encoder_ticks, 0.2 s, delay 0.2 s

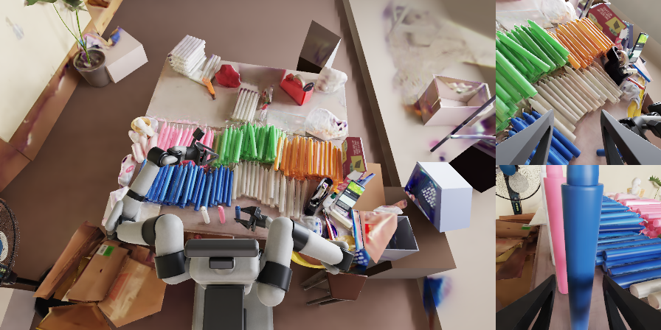R joints 1 64 -53 -109 19 -35 -22, 279 -32 96, 30 95 -12, 95 -30 1, 46. L joints -20 49 -10 -123 63 57 -31, 478 74 306, 27 -84 -47, -77 -48 42, 46. Camera -158 -49 1376, 48 -2 -88, 0 -100 2
2061,2779,1450,809,2268,1644,1798,46,1818,2605,1937,652,2769,2696,1692,46

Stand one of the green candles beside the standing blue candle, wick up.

2060,2829,1448,798,2298,1616,1797,48,1818,2605,1937,652,2769,2696,1692,47
